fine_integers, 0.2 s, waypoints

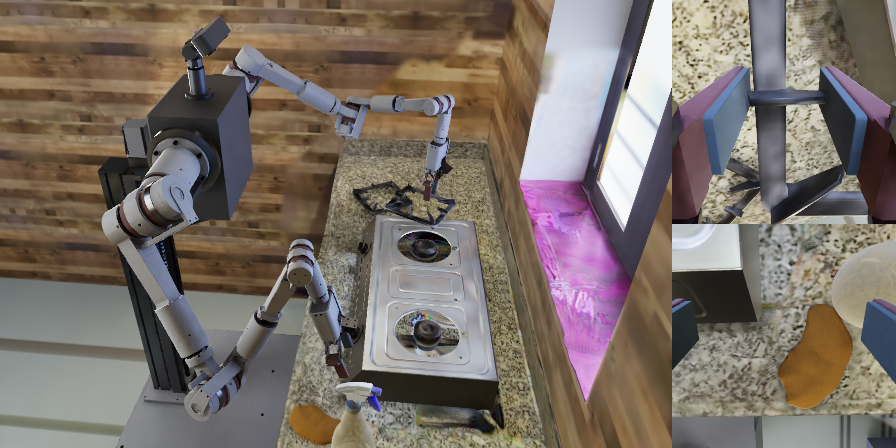R 403 -408 186, 29 1 -96, -2 -100 -2, 78. L 603 344 177, -7 -2 -100, -42 -91 5, 36. Camera 479 -1310 1176, -9 82 -56, 99 11 0
40349,-40759,18606,-30952,417,-4547,7820,60304,34363,17744,30299,-6693,-947,3631

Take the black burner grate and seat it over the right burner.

40349,-40759,18606,-30952,417,-4547,7820,59078,24987,18768,30555,-5891,-817,0
